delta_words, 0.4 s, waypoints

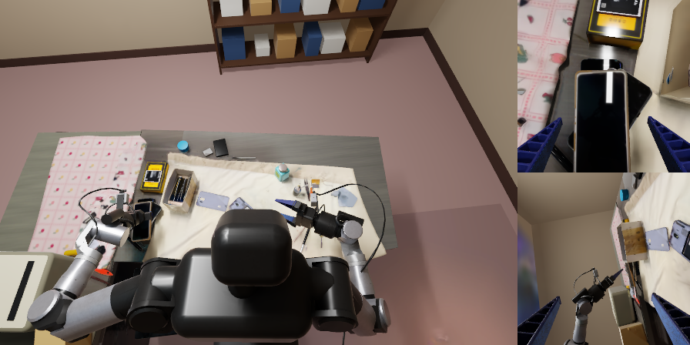R 72 1013 328, -88 12 46, 4 98 -17, 103. L -529 1137 338, -7 85 52, 99 0 13, 99. Camera 1243, 0 90 43, 100 0 0

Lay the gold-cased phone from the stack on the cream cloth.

R right 0 tipaway 0 open 1 L left 5 down 46 near 1 tipaway 0 open 1
